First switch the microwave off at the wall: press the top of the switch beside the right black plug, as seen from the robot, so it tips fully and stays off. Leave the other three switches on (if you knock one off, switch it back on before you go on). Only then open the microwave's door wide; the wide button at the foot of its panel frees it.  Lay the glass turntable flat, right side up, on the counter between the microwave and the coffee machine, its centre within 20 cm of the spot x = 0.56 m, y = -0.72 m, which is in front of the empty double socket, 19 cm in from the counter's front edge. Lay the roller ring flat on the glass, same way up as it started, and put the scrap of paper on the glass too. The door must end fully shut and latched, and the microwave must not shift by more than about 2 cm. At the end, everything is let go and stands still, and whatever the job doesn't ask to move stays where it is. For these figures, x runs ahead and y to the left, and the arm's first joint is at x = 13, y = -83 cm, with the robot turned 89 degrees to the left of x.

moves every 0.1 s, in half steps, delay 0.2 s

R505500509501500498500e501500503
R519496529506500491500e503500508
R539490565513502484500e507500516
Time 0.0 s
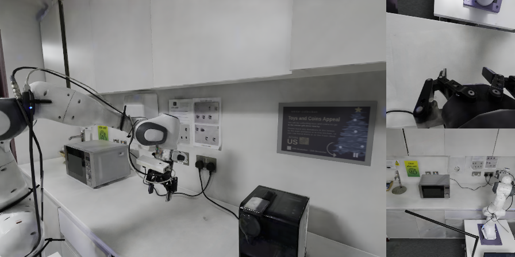C507 R465596436484599496415488551087e372506382

R561482606521502474500e512500524
R579472643530504467500e518502535
R592458670536508463500e525502544
R599444690542510459500e529504552
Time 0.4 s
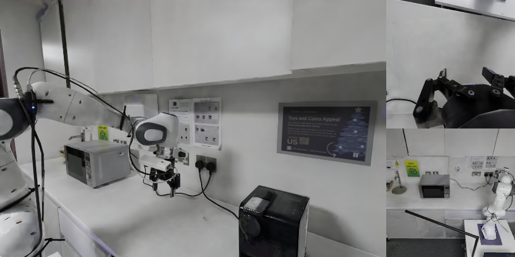C507 R470595444493600503413492549087e373506383

R601432701547512458500e532506556
R597420702549514457500e533508558
R591410695552516460500e536510557
R581404680551516462500e534510554
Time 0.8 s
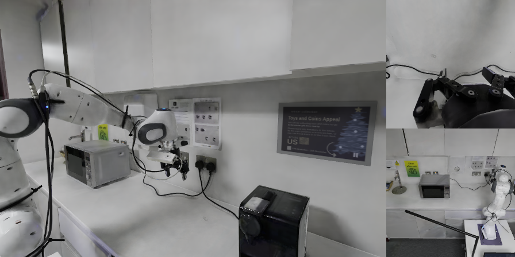C507 R483587472515596525414500551087e375507389

R570404661551516469500e533512552
R560408637547516473500e531512547
R550418612541514478500e529512541
R542432585534512483500e524510533
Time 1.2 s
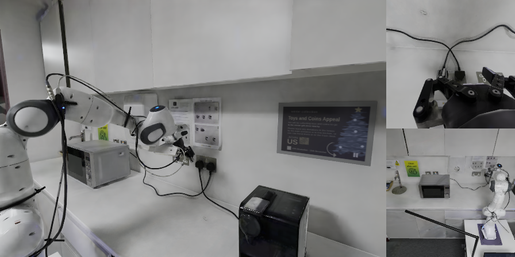C507 R492573499535581547418503556087e379508396

R530450559525510491500e520508525
R523470535515508495500e515506517
R516482519510506497500
R513488511506504500500
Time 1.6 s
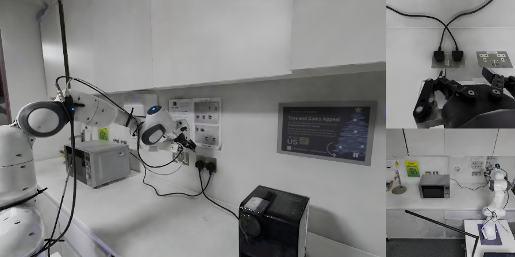C507 R497564511544569557420501561087e381509400

R512490509
R510492508
R510492508
R508494507
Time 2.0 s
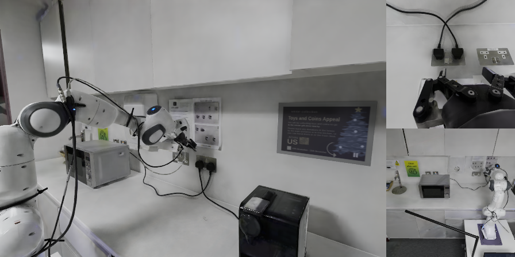C507 R497563512546568558421501561087e381509400

R507496505
R505498504
hold
hold
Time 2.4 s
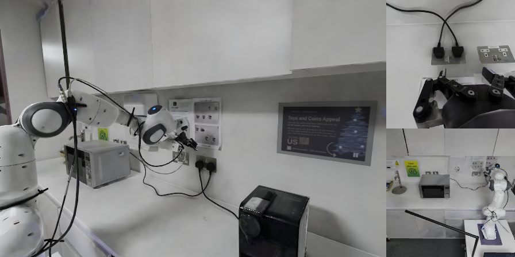C507 R498562513546567558422499562087e382509401

hold
hold
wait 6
R515516500501500498480
R532532502501500498480
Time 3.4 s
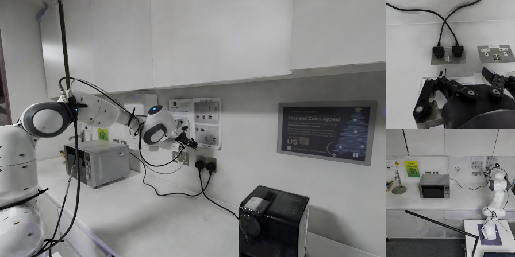C507 R499562513546567558422499562087e383510401

R548548504499498497462
R558558506497498497473
R565560509497496497463
R567556511497496497473
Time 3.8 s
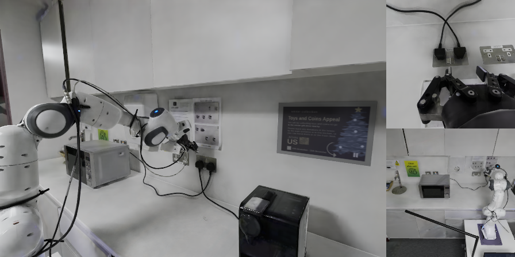C507 R502566513546567558423498563059e385510403

R568554514497496497462
R567552516498496495473
R560542522498494495476
R554534528500494496486
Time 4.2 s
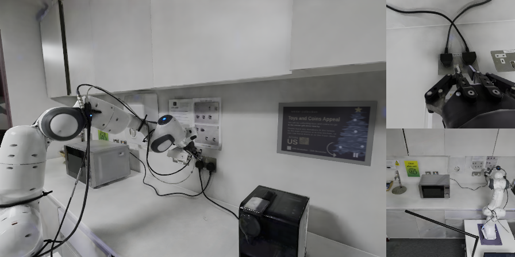C507 R510575513546568558423498564019e391514408

R543520532500494496495
R537510536500496496500
R530504533500496496500
R524500531498496495500
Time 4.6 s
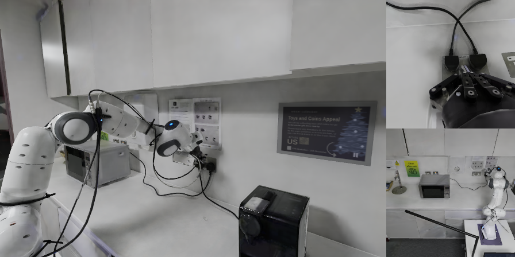C507 R517580515546568558423498564000e397517412

R521500528497496497500
R518500526497496497500
R513502522497496497500
R507504516496496499500
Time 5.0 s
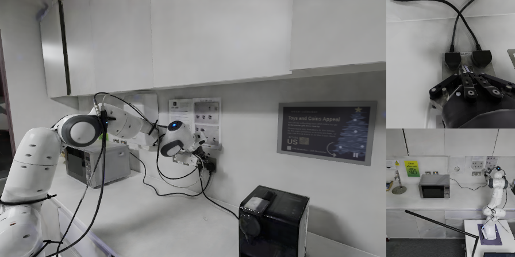C507 R520580518546567559423498564000e400520414

R502504512494496498500
R500502511494496498500
R484494492494496498500
R469488470494496498500
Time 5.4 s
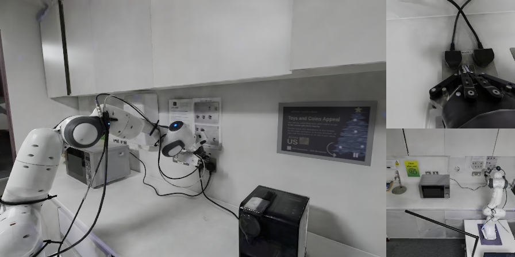C507 R521580520547566559423498564000e401520415

R445466455493496502500
R423444439490496503500
R401424429487496506500
R388412424485498511500
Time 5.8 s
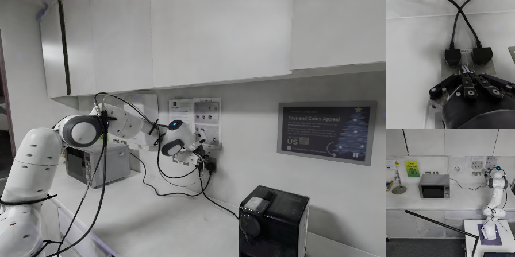C507 R520578519547566559422499563000e399519414

R380408423484500513500
R380408423481500514500
R407442435485500511500
R438476450491502507500
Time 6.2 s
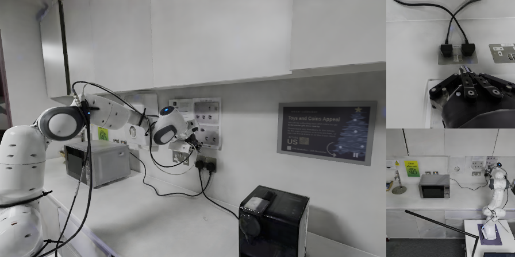C507 R508563513544570556421500562000e389512406

R465508465493502506500
R480526475494502504500
R485526479492502503500
R488518482495502502500
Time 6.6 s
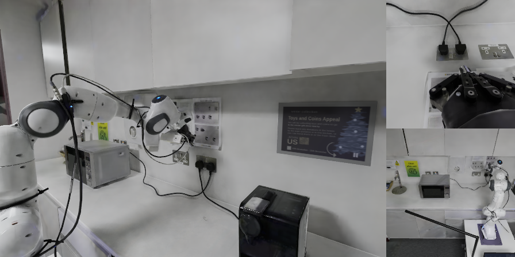C507 R500555508542572555421499562000e382509399

R488510487
R489502489
R490496492
R493496495
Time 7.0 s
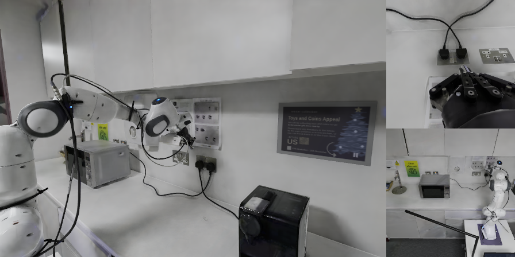C507 R500558506542574553422500562000e382509399

R497498497
hold
hold
R503502503
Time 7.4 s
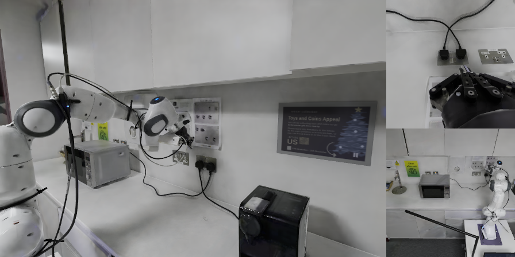C507 R498558505542574553422500562000e380508398

R503500503
R503500503
R503500503
R503500503
R503500503
R503500503
R497502507498498499500e503502503
R482512519496494500500e502502505
R455526538489490500500e497500507
R423542558483484500500e494500510
R391558575479480498500e489500511
R359572586474474496500e485500511
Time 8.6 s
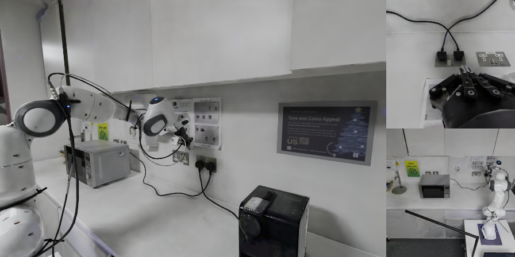C507 R495560508540576551420502560000e380508398

R332584588470470495500e479498511
R310592584465466491500e475498509
R291596577463462485500e472498506
R277598565462460481500e469498503
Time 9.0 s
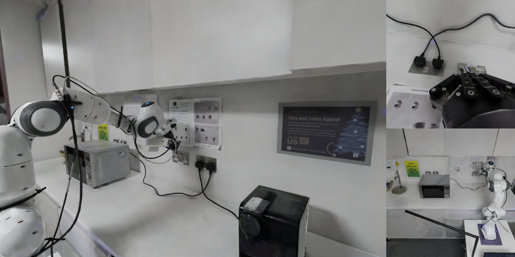C507 R474570521535582545412511547000e378509401

R265596551462456476500e466496499
R259592534464454471500e465496495
R256586518466452465500e463496490
R258580503471448459500e463494485
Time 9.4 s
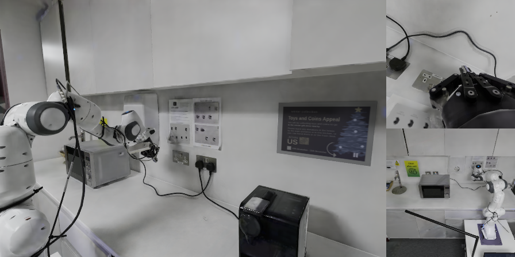C507 R440586533535587534407528523000e374509403

R264570489476446456500e464494482
R273560475483446455500e466494476
R283552466489444453500e468494472
R293542459495444453500e471494469
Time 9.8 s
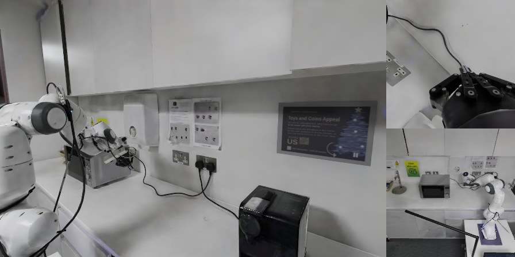C507 R402599537544584532413549491000e368509404

R301534454501442455500e476494469
R311526451505442459500e478494468
R321520447510442463500e483494467
R334514445513446467500e487494467
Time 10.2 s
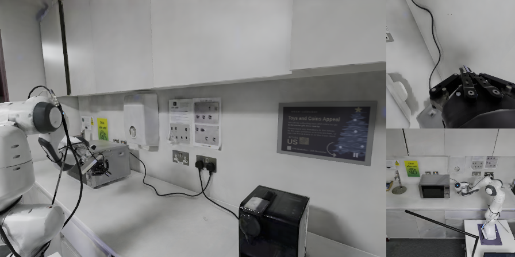C507 R368607533553572544435568466000e363508403

R348510444514448471500e491494468
R365506445514452475500e495496470
R383504447514458482500e496496473
R405502452512464485500e500496474
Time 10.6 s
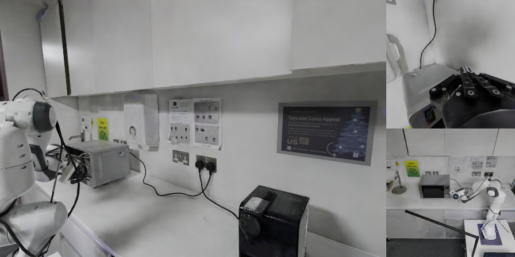C507 R341609528550559564460581456000e360508400

R428502459508472490500e502496477
R455500467505482493500e505496481
R477500476503490497500e506496485
R494500483
